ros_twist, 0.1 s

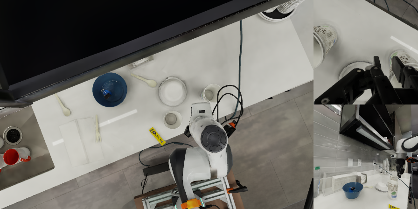R 467 -120 175, 9 -6 -99, -55 83 -11, 25. Camera 547 25 1013, 4 -1 -100, -28 -96 0

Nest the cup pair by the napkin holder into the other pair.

twist: {linear: {x: 0.059, y: -0.096, z: -0.010}, angular: {x: -0.05, y: -0.02, z: 0.12}}
gripper: {position: 0.025}
